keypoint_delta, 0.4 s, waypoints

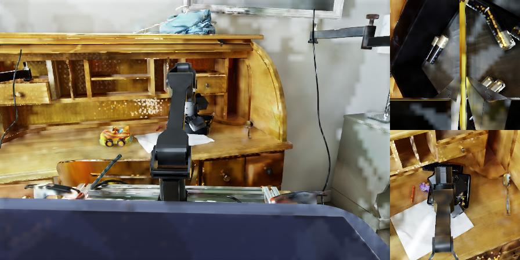R -20 334 1190, 5 79 60, 47 52 -72, 5. Camera 378, 0 30 95, 100 0 0

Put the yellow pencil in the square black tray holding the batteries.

R500495500493492510507507489
